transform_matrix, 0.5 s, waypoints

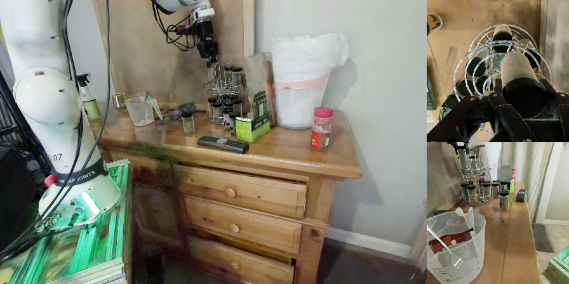R 522 339 254, 9 -14 -99, 76 65 -3, 45. Camera 214 -590 360, 25 86 -45, 94 -33 -10
matrix: -0.648 0.757 0.090 0.522 0.743 0.653 -0.145 0.339 -0.168 -0.027 -0.985 0.254; gripper: 0.045

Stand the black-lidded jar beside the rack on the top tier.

matrix: -0.667 0.740 0.087 0.526 0.733 0.672 -0.106 0.342 -0.136 -0.007 -0.991 0.251; gripper: 0.004
